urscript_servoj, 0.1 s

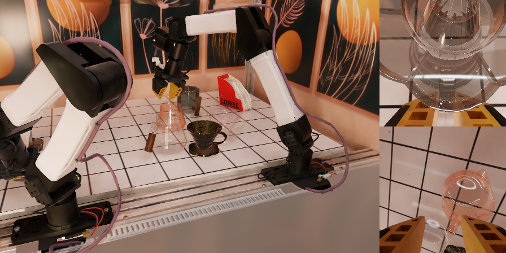R joints 32 122 114 -67 -7 18, 398 -46 128, 16 24 -96, 24 -95 -20, 41. L joints 43 53 16 -24 25 38, 197 393 29, 61 -1 -80, -2 -100 -1, 13. Camera -615 256 467, 86 -33 -39, -36 -93 1
servoj([0.5596, 2.1288, 1.9831, -1.1610, -0.1282, 0.3135]) # right
rq_move(141) # right
servoj([0.7544, 0.9269, 0.2863, -0.4193, 0.4303, 0.6633]) # left
rq_move(219) # left

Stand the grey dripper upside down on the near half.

servoj([0.5598, 2.1396, 1.9851, -1.1605, -0.1299, 0.3191]) # right
rq_move(139) # right
servoj([0.7563, 0.9270, 0.2857, -0.4195, 0.4329, 0.6633]) # left
rq_move(255) # left
